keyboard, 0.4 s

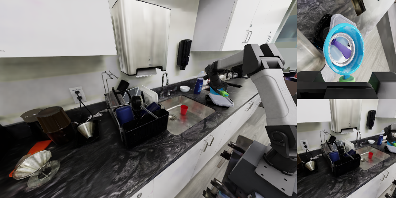R 573 302 661, 64 73 25, 77 -63 -11, 34. Camera 620, -1 47 88, 100 1 0

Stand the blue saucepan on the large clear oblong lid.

> d41 f5 w18 x34
